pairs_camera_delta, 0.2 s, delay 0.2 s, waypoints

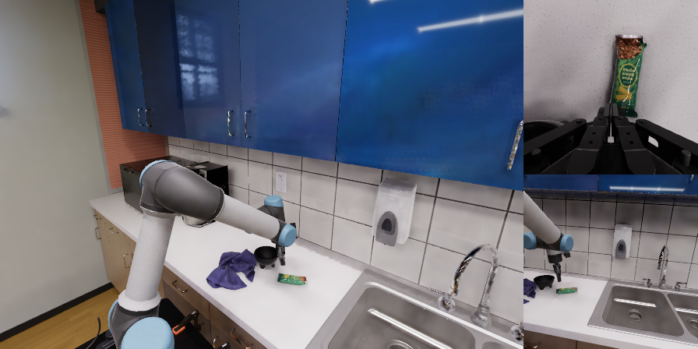R 92 381 1103, 15 95 27, -7 28 -96, 1. Camera 751, 0 -96 -27

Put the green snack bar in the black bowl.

position x=+15 y=+23 z=-20 rotation rx=+0.1 ry=+3.4 rz=+9.8 grip=-1
